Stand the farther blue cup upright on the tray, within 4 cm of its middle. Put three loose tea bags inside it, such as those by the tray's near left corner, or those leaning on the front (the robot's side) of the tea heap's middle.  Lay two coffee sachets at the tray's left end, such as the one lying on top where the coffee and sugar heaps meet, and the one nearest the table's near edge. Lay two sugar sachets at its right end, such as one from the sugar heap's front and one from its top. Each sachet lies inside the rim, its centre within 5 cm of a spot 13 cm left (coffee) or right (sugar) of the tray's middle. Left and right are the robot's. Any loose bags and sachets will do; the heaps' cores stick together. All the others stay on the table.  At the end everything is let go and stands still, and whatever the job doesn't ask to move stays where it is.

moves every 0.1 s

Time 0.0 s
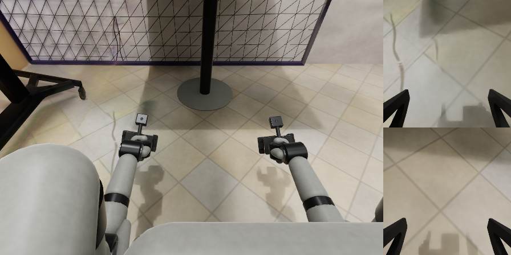C546 R586651384514566574598479500089e575599266 L446650385489565575598520498089e456598266

R498497491499498501500 L501497491499501499500
R499492482499497501500 L503492483499503498500
R497490471498495502500 L503491472499504497500
R497493465497494503500 L504494464497505496500
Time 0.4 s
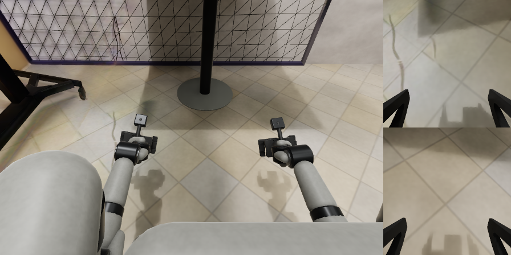C546 R583648376508567574598483505090e577600259 L448646378493565575598518494089e453600259

R498492462497494503500 L503494461497505496500
R501494475498496501500 L501496475498503498500
R498494476498496501500 L502495475498503498500
R497490471498495502500 L504492470497505496500
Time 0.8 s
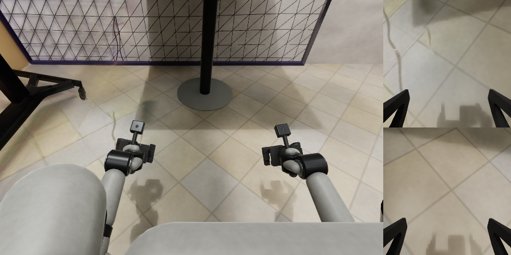C546 R582646367503569572598486510090e581601249 L449644368497568573598516490089e450601250

R497486465498494502500 L505488464498506496500
R498495473498495501500 L501496473498503498500
R496495473498495502500 L505496473497504497500
R496490470498494503500 L505492469497505496500
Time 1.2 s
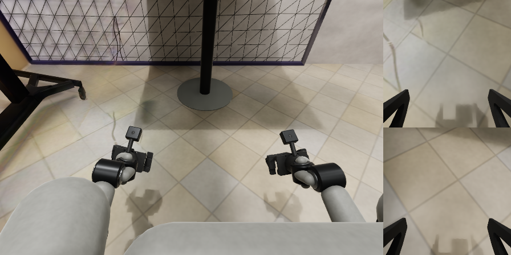C546 R581642355496571571598489516090e584600238 L450641356504570571598512483089e446600239

R495487465497493503500 L504488464498505497500
R495494474497495502500 L505496473498504497500
R495494473498495502500 L506496472497504496500
R494490469498494502500 L505491469497505496500
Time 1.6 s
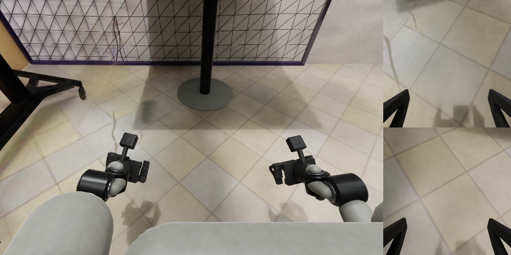C546 R580637342488572568597494523090e589596227 L451636343510572569597508477089e442596228

R494489463497493502500 L505487464498506497500
R492495473497494502500 L507496472497504497500e450461485
R499489476498495499500e572433502 L501492473498504500500
R495482474499494501500 L504485471498505498500
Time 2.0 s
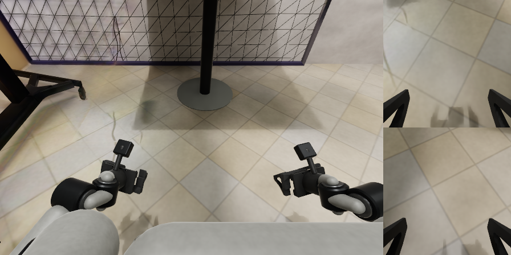C546 R579632332482572566596499528090e605581221 L451632333517572567596503473089e426582222

R494486472495492501500e540435501 L503487467495507499500e454426500
R487496475495493501500e510462495 L511495472496506499500e486454494
R490498484498497501500 L511501481497502498500
R496472499499499501500 L505478494497501497500
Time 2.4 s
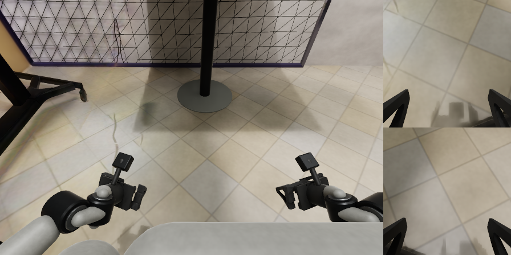C545 R582638325479576562595500532090e616573220 L458639325520576562594501467089e421572223

R497470501500499501500 L500469501501501498500
R498478499503498498500 L501477500503501500500
R496473497499498501500 L505476493497501497500
R497471499500499502500 L501472498500500498500
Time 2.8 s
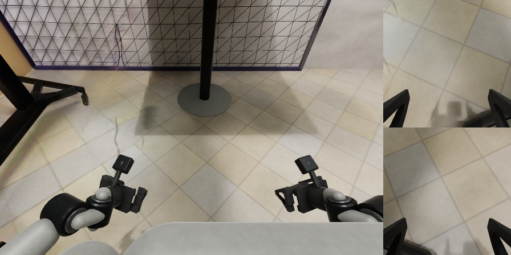C545 R578642323478576561595502531090e611576218 L455642324523577560594499465089e417574222

R499476501503498499500 L499476502504500500500
R496470500499499501500 L503469500500500498500
R498469500500500501500 L500467500501500499500
R501475503504499497500 L499474504503501501500
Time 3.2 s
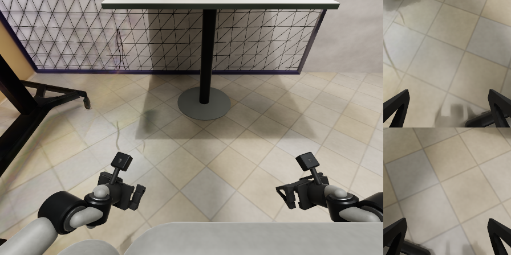C546 R579640326477575562594500534090e614575221 L455640325521575562594501466089e421574220

R498470501499499500500 L502470500499500498500
R498470501500499501500 L500469500501500499500
R501475504504499497500 L498476504503500501500
R499470501499500500500 L504470501498500498500
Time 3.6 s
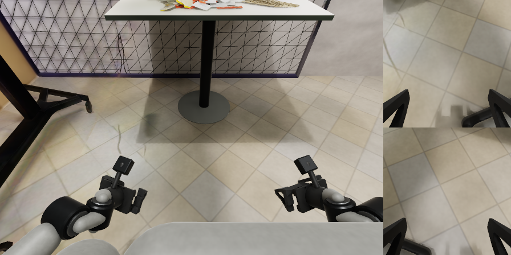C546 R577642323477575562594502533090e610577217 L455643322523576561594499466089e420576218

R499471500499500501500 L500468502501499499500
R502476504503499497500 L497476504504500502500
R498471501499499501500 L501471500499500498500
R499472501500500501500 L500470500500500499500
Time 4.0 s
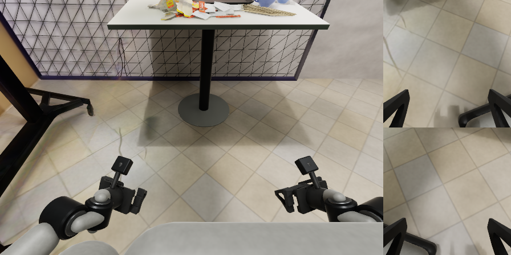C546 R578642316477576561595503532090e610577211 L455643317523576561594499466089e419576213

R500477502503499498500 L499476503
R498471501499499500500 L503470501499500498500
R499470501500499501500 L500469501501499499500
R501477503503499498500 L498477503503500501500
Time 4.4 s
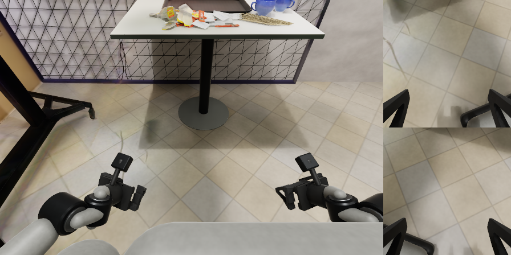C546 R578643325477575562594500534090e612578219 L454643324522575562594501465089e419577220

R499470502499500501500 L501470501499500499500
R499471501500500500500 L500469501501499499500
R502477503503499497500 L499477503503500501500
R499471500499499500500 L501471500499499498500
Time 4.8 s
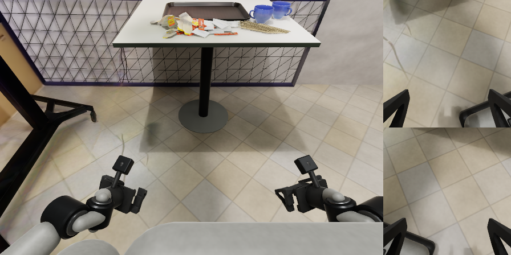C546 R578642322477576561594502533090e611577216 L455643321523576561594499466089e419576218

R499470501500499501500 L499468501501500499500
R500477502503499498500 L499476504503501502500
R497471500499500501500 L502470501499500499500
R498470501500500501500 L500469501501499499500e500472499
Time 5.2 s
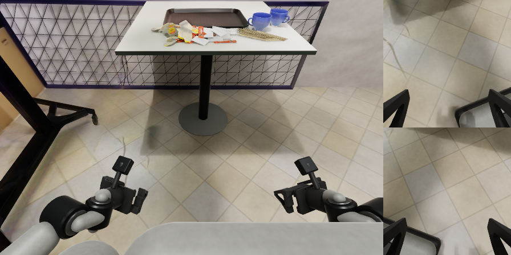C545 R580642323476575561594503533090e613578217 L457642323523576561594499465089e421576219

R502476503503499497500 L497476504503500502500
R499471501499499500500 L502471500499499498500
R499471501500499500500 L498468501501499499500e501474498
R501477503503499498500 L497476503503500501500
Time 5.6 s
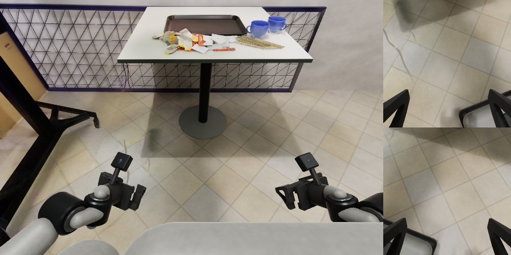C547 R580646321477575562594500535090e614581216 L457646321522575562594501466089e422580216

R499471501499500501500 L501471501499500498500
R499470502500500501500 L500470501501500499500
R501477502503499497500 L499477503503500501500
R500471501499499500500 L502470501499499499500
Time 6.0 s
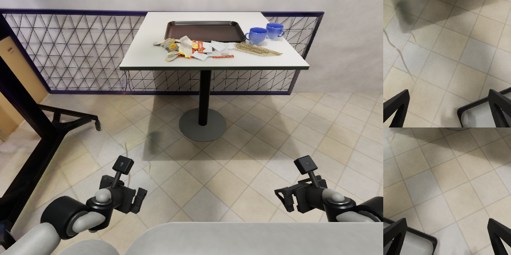C546 R578641322477576561594502533090e610576216 L456642322523575561594499465089e420575218

R500470501500500500500 L500468501501500500500
R500476504503499498500 L497475504503500502500
R498470502499499500500 L501471501498499498500
R501471501500500500500 L501470500501500498500
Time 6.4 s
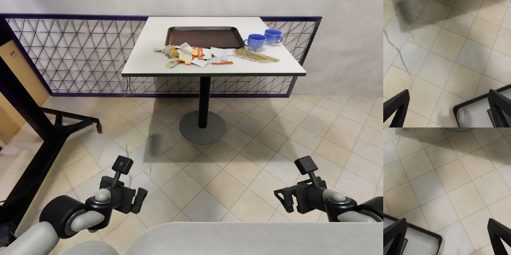C546 R579638322476576561594502534090e613574216 L456639322522576561594500466089e421573217

R502478502503499497500 L498477503503501501500
R499471501499500501500 L502470500499500498500
R498470501500500501500 L500469500501499499500
R502476503503499497500 L498476504503500502500
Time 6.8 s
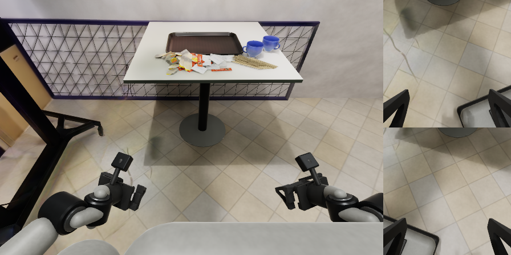C545 R578641322477575562594501534090e611577216 L455642322523575562594500465089e418575218

R499471501499499500500 L501471501499499498500
R500470502501500501500 L499468502501499500500e500473500
R501477503503499498500 L497476503503500502500
R498471501499500501500 L500471501499500499500
